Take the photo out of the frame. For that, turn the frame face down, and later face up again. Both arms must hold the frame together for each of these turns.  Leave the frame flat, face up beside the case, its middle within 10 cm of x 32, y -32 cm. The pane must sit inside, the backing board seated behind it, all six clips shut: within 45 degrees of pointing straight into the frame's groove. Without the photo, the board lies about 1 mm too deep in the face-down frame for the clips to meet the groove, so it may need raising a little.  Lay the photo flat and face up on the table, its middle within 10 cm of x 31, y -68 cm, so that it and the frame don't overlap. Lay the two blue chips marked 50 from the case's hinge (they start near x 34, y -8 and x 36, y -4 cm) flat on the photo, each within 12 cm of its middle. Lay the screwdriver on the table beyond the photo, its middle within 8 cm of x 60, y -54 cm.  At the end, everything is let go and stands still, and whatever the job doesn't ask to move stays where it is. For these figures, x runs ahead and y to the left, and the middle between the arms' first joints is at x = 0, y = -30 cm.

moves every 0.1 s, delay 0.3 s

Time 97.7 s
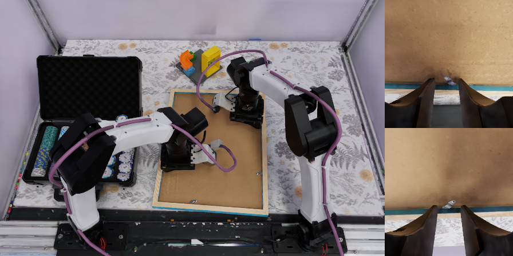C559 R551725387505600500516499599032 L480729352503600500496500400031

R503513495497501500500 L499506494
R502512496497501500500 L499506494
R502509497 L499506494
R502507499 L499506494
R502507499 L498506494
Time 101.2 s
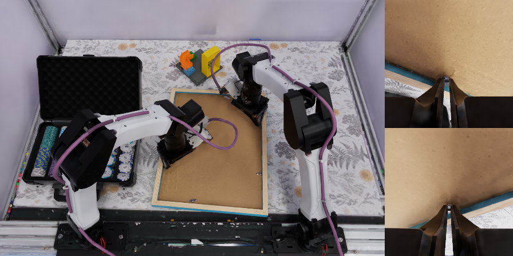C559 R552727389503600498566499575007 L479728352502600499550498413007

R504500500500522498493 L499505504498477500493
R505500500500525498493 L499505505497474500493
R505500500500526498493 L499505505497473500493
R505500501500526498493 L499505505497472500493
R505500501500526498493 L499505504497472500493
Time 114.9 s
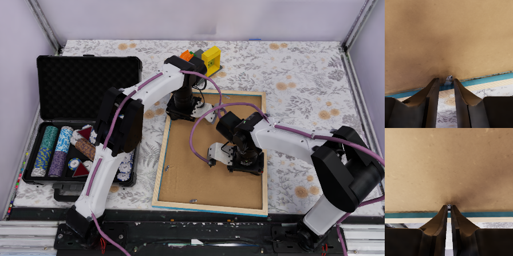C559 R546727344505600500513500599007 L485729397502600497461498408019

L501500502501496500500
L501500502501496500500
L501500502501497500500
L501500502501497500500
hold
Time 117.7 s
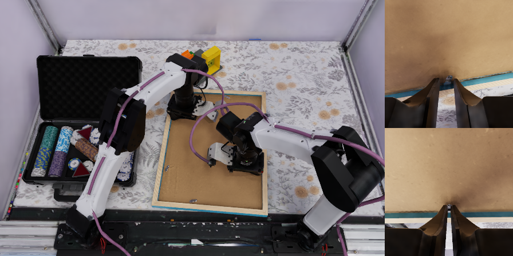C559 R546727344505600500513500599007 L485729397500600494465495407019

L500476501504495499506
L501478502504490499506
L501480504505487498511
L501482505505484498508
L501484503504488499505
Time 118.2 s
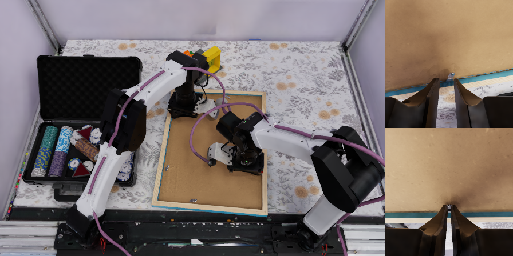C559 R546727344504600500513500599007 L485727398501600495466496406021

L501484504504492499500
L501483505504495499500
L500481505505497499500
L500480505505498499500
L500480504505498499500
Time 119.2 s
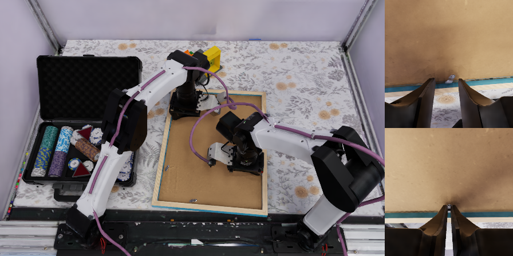C559 R546727344504600500513500599007 L486727399502600497480497402031

L498494499
L498502497
L498509496497500502500
L498510496497500502500
L498510497497500502500
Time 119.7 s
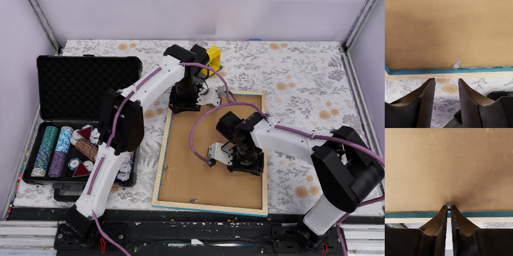C559 R546727344504600500513500599007 L487721400504600503480504402031

L499510497
L499509498
L499509498
L499509499
L499508499
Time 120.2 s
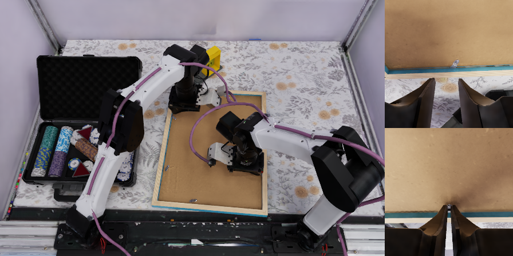C559 R546727344504600500513500599007 L486721400504600502480503402031

L500505500
hold
hold
L501497501
L501497501
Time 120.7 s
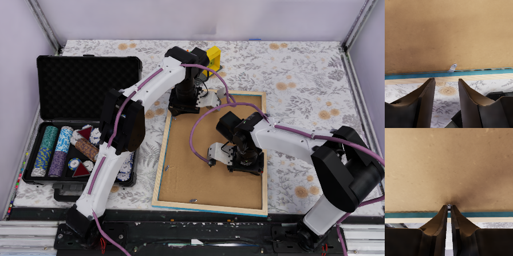C559 R546727344504600500513500599007 L486724399502600500480500402031

L501497501
L501497501
L501497501
L501497501
L501497501
L501497501
L500502500
L499507498500500498500
L499507498
L500509498
L503503503503501496500
L504503504503501496500
L504500504503501496500
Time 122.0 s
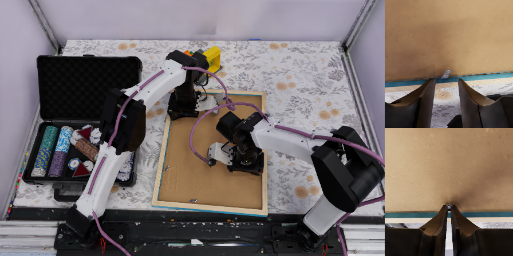C559 R546727344504600500513500599007 L484727397500600496480496402031

L505500505503501496500
L505503505503500496500
L505505505503500496500
L505505505503501496500
L505505505503501496500
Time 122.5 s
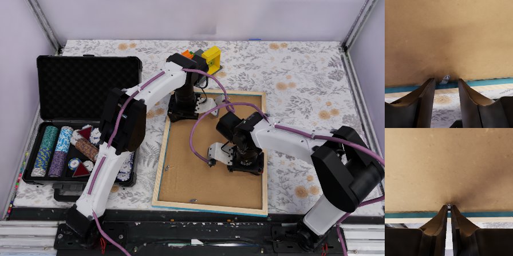C559 R546727344505600500513500599007 L484729397500600496480496402031

L505505505503501497500
L505505505502501497500
L505505504502501497500
L505505505502501497500
L505505504502501497500
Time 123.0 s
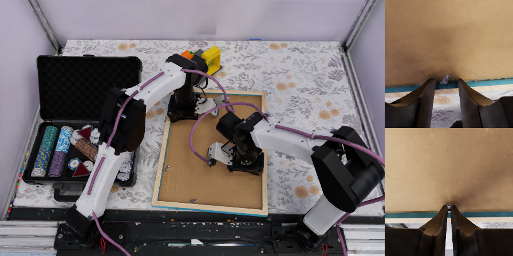C559 R546727344505600500513500599007 L484729397500600497480497402031

L505504504502500497500
L505504504502500497500
L505504504
L505504504
L505504504
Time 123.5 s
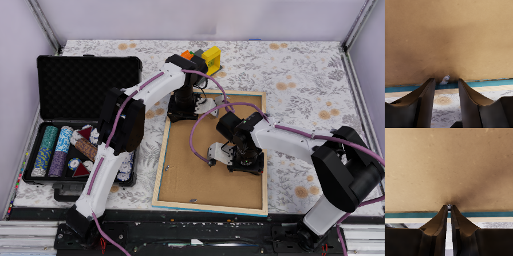C559 R546727344505600500513500599007 L484729397501600498480498402031

L505504504
L504501503501507498500
L503498503502513499500
L503498502502520499491
L503499500502525499491
L501499498502528499489
L500499496501529500495
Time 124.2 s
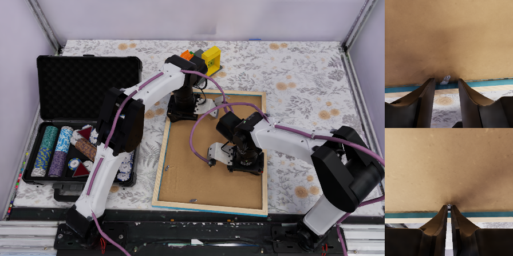C559 R546727344505600500513500599007 L484729397502600499474500403029

L498499496501530501493
L498499496501530502500
L497499496501531502493
L496500496501530502500
L496501497501523502486
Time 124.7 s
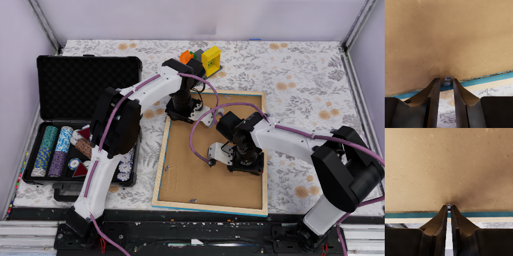C559 R546727344505600500513500599007 L485729396505600500450502414016

L496503498500515502488
L498502499500510502493
L498502498500506502493
L499502498499497502493
L499501499499488502493
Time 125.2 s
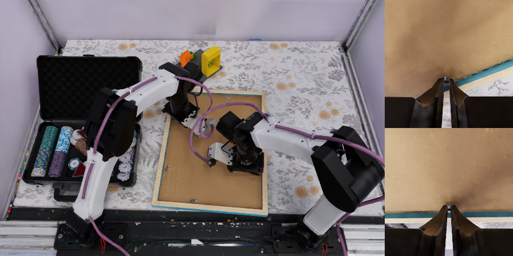C559 R546727344505600500513500599007 L484729395505600500429504429007

L499501500498479502493
L498501501498473502493
L499501501497469502493
L499501501497468502493
L499501501497468502493
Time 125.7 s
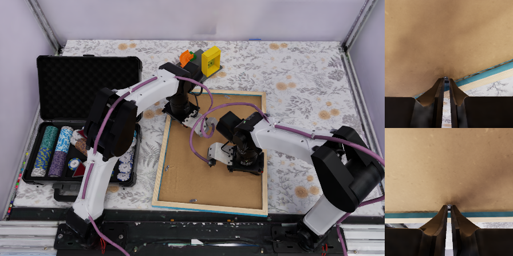C559 R546727344505600500513500599007 L484729396505600501435504424007

L498501501497469502493
L498501501497469502493
L499501500497469502493
L498502500497468503493
L498502500497468502493
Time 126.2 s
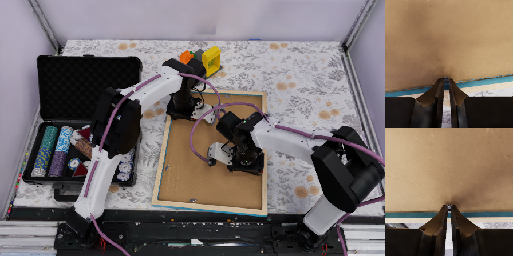C559 R546727344505600500514500599007 L485729396505600501468502405007

L497502500497468502493
L497502500497468502493
L497502500497468502493
L497502500497468503493
L496501500497468502493
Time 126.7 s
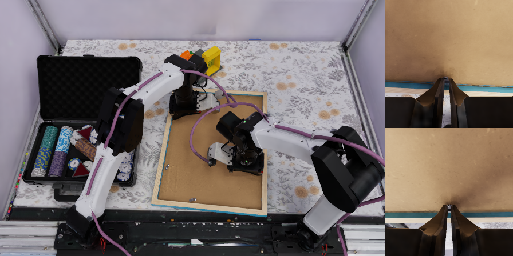C559 R546727344504600500514500599007 L485729397504600501499501400007

L496502500497467502493
L495502500497467502493
L495501501497467503493
L495501501497467503493
L495502501497468503493
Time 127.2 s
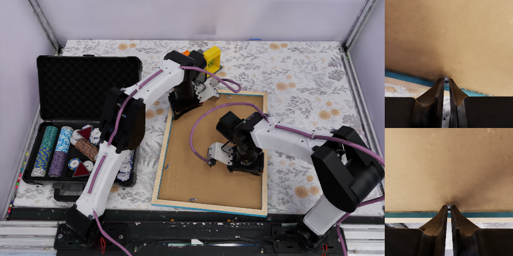C559 R546727344504600500514500599007 L485729398504600500537499407007

L494502500497468502493
L494502500497468502493
L493502500497467502493
L493502500497467503493
L493502500496467503493
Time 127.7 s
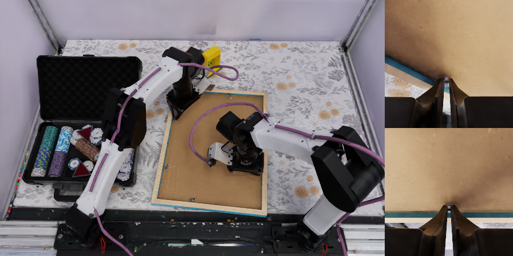C559 R546727344504600500513500599007 L485729398504600500566497425007

L493502501496467503493
L493502500497476503493
L493502499497484503493
L493502499498491503493
L494502499498494503493
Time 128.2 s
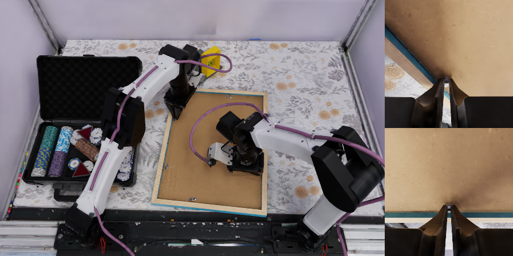C559 R546727344504600500513500599007 L485729399504600499588496453007

L494502499498496503493
L494502499498497503493
L494502499498498503493
L494502499
L495502498
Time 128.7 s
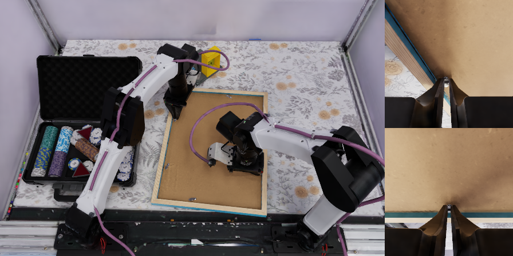C559 R546727344504600500513500599007 L485729399504600499591496459007

L495502499
L495502498
L495502499
L496502499
L496502499
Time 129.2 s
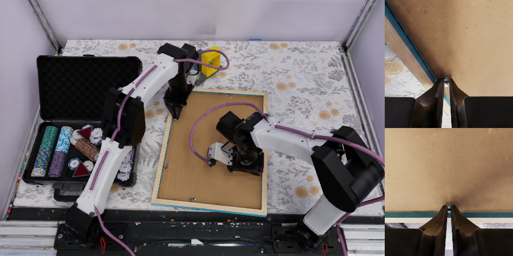C559 R546727344504600500513500599007 L484729399503600498592496460007

L496502500
L497502500
L497502500
L497502500
L497502500
L497502500
L497501500
L497501500
L497501500
L497501500
L497501500
L497501500
L498501500
R500497500499500498493 L498499500500500501514
R500493500498500496493 L499498500500500500509
R500494500498500497493 L499498500500500500507
R500494499498500497493 L501498501
R500494499 L501491500
R500494499 L501485500
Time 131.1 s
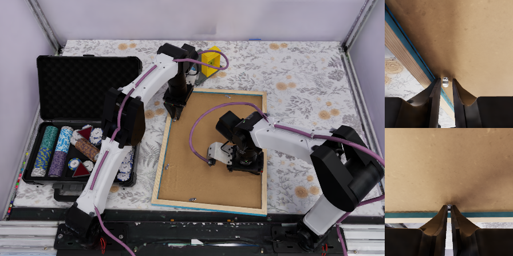C559 R546727344505600499513500599007 L484729399503600497592497461015

R500494499 L501481500
R501494499 L502480500
R501494499 L503477500503501499500
R502494498 L504474500504501498500
R503495497 L506472500505501497500
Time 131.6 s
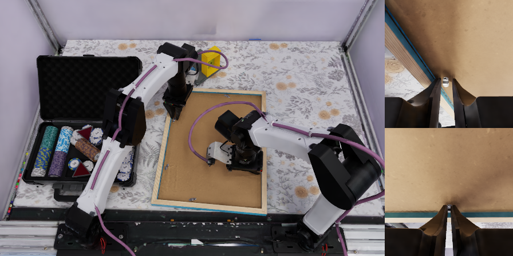C559 R546727345506600499513500599007 L483729399501600496592497461015

R503496497 L506469500505501496500
R502497496 L507466500506501495500
R502497496 L507466500506501495500
R502498496 L507466500506501495500
R502498497 L507466501506501495500
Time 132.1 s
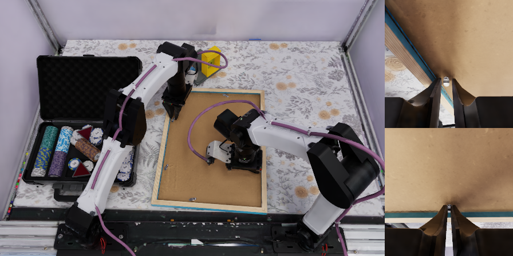C559 R545726345507600499513500599007 L482729399500600496592498461014

R502498497 L508466502506501495500
R502498497 L508467501506501495500
R502499498 L508471501505501495500
L511478502505501494500
R497500503 L512489501503501495500
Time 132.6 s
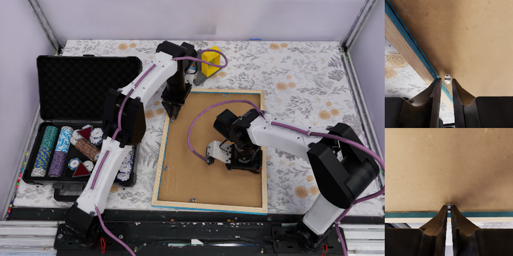C559 R546725344508600498514501599007 L481726398499600497592500461014

R497500504502499503493 L511499500501501496500
R496500504502499503493 L509505499
R496501504502499503493 L507506499
R496501504502499503493 L506506499
R495502504502499503493 L505506500
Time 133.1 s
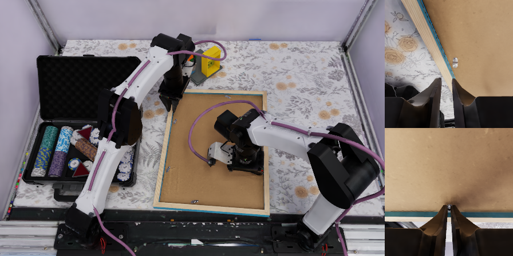C559 R547725343509599496514502599007 L481719399502600502592499461014

R495502504502500503493 L504506500
R495502504502500503493 L503505500
R495502504 L502505499
R495501504 L501505498
R495501503 L500505498
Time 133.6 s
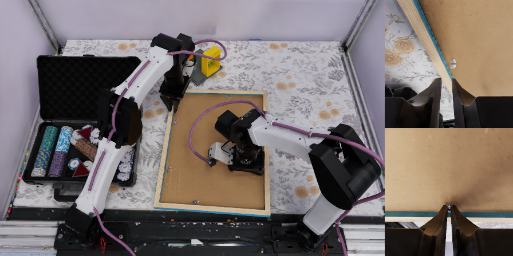C559 R547725343509600497514502599007 L482719399504600502592497461014

R496501504 L499505498
R496500504 L499504499
R497500504 L499502500
R497500503
R498500503
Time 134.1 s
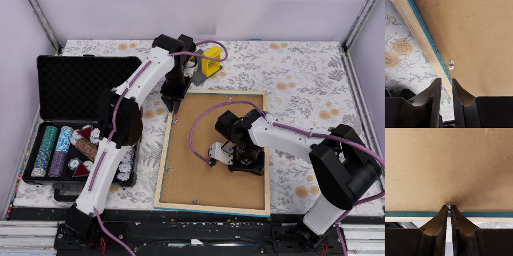C559 R547725343509600497514502599007 L483720399504600501592497461014

R498500502
hold
hold
hold
L500498500
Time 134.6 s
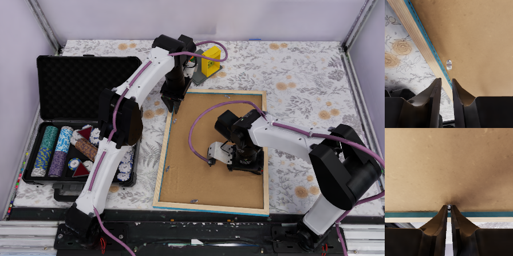C559 R547725344508600498514501599007 L483721399504600501592497461014

L499498500
L499498499
L494499489499494501500
L489499478498489501500
L485498471498484501500
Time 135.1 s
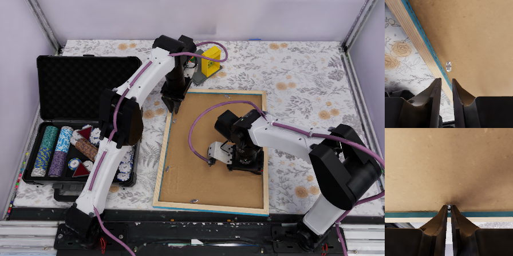C559 R546725344508600498514501599007 L483721399504600501592497461014

L489487479503483499500
L495481491508484497500
L498484500508488496500
L496490499506490497500
L495494497504491498500
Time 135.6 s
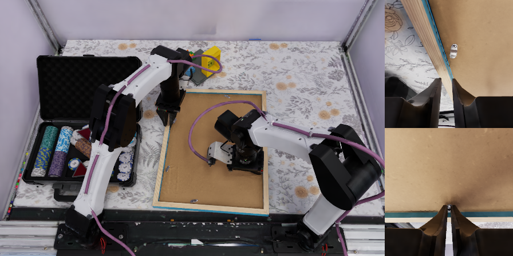C559 R546725344508600498514501599007 L478723388499600493596499473014

L494494494503491499500
L494490495504491498500
L495488496505492498500
L494488496504492498500
L494489496504492498500
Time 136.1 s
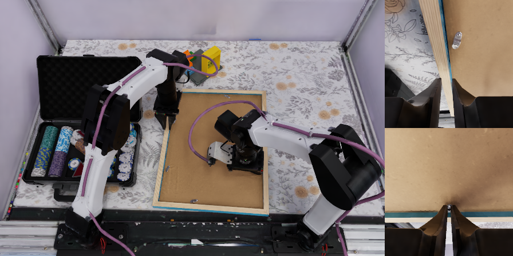C559 R546725344508600498514501599007 L477724384500600493598499481014

L495491499504494498500
L495492500504495498500
L496491503504496498500
L496491503504497498500
L496491503503497499500
